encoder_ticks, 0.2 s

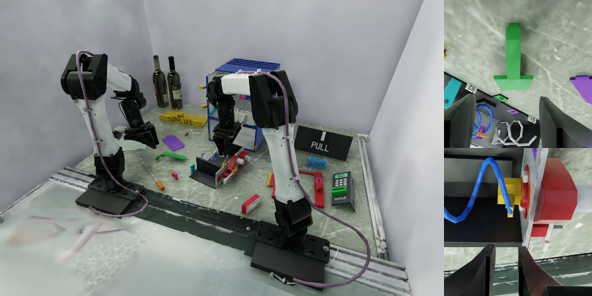R joints 49 118 101 -75 4 56, 229 -20 107, 3 -8 -100, -14 -99 7, 13. L joints 15 91 54 -68 14 -97, 218 287 73, -16 -31 -94, 89 37 -28, 44. Camera -447 -266 627, 77 29 -58, 35 -94 0
2600,3386,3195,1191,2097,2688,13,2219,3084,2666,1276,2205,939,44

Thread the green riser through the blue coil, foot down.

2600,3386,3195,1191,2097,2688,12,2220,3085,2660,1280,2207,944,44
